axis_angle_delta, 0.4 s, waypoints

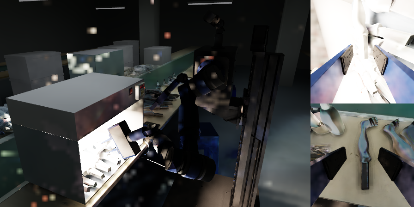R 453 -248 80, 64 9 -76, 13 -99 -1, 64. L 424 391 111, 83 -16 -53, -53 7 -85, 41. Camera -123 1132 653, 35 -87 -34, -93 -38 0

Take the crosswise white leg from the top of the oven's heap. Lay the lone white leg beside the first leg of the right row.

right position: 3.7 0.0 -4.3; rotation: -0.58 0.17 -0.80 1.0; gripper: 6.3
left position: 3.8 1.7 -1.9; rotation: 0.24 0.78 0.58 16.2; gripper: 4.0
